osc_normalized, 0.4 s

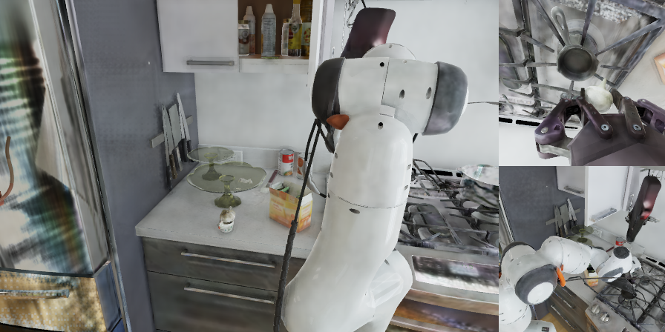R 508 -332 140, 40 -13 -91, 20 98 -5, 50. Camera -383 252 631, 91 -19 -38, -21 -98 0

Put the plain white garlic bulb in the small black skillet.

[-0.112, -0.173, -0.157, 0.071, 0.119, 0.001, 0.75]
